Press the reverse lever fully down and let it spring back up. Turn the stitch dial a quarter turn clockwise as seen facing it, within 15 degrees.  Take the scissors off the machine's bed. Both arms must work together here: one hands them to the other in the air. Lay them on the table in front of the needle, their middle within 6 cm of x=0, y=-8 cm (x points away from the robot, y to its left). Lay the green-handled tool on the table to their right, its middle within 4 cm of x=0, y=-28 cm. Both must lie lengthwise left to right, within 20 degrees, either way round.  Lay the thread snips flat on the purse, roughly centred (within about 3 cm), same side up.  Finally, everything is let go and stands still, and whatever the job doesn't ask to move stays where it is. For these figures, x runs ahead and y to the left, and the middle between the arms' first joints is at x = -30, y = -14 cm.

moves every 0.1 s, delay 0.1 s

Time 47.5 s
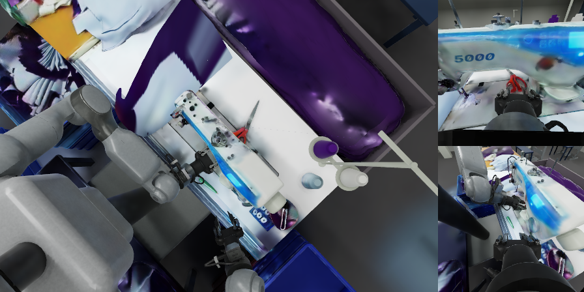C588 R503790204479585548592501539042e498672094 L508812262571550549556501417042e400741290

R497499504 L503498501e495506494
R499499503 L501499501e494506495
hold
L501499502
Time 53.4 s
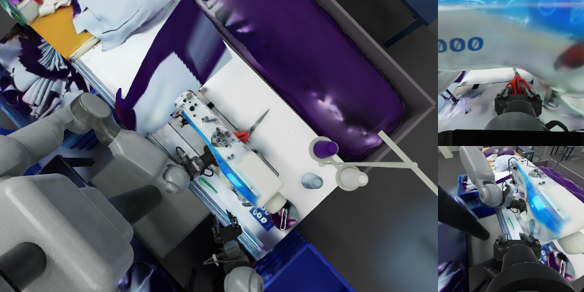C588 R502789206478585548592501540042e499672094 L512818270570550550558501418031e395744287

L474481495499511498490
L470484497500513498490e460488528
L472482497500512498490e460486525
L471484495499512498490
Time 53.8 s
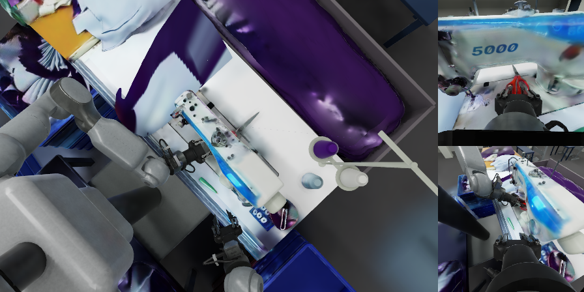C588 R502789206478585548592501540042e499672094 L500815269576551540546501411031e384741296

L474484495499512497490
L484487498500507498490
L490486498500506498490
L491485497500507497490
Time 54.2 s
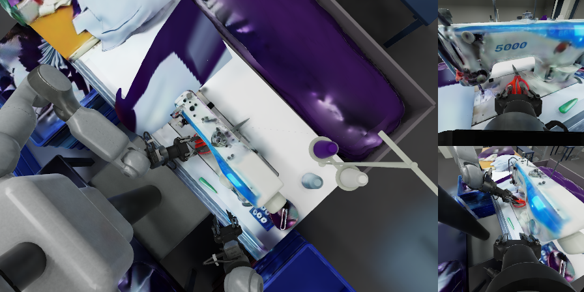C588 R502789206478585548592501540042e499672094 L488813267581551528533500405031e371734304

L489488501501506498490
L493489499500505498490
L497488498500504497490
L498489500500503497490
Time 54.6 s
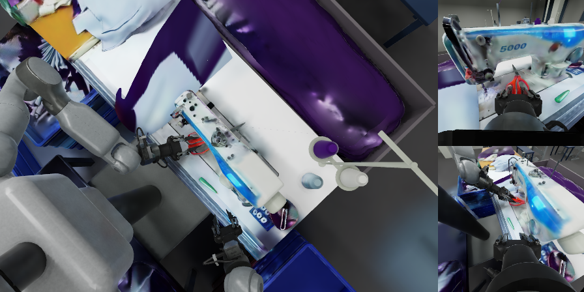C588 R502789206478585548592501540042e499672094 L483812268583551523527500404031e366731307

L499489499500503498490
L500489500500503498490
L500489499500503497490e490496502
L500490499500503497490e490496501
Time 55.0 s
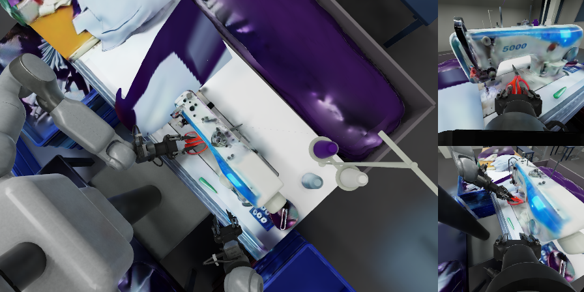C588 R502789206478585548592501540042e499672094 L480811268584551520523500403031e363728308

L502492499
L505491500
L506491500
L507491500
